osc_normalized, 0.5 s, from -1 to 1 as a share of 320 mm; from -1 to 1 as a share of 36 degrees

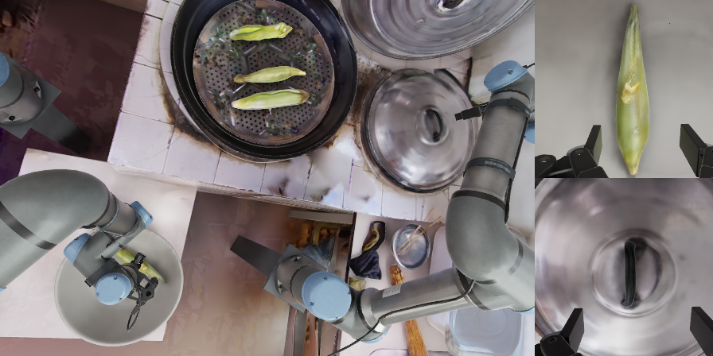R 709 -600 226, 0 -1 -100, 78 -63 0, 88. L -259 -46 -198, 2 -11 -99, -100 0 -2, 68. Camera -23 27 1030, 22 -23 -95, 52 -79 31

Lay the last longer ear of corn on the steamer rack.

[0.000, 0.000, 0.000, 0.000, 0.000, 0.000, -1.00, 0.004, -0.015, -0.184, 0.004, 0.013, -0.004, -0.54]
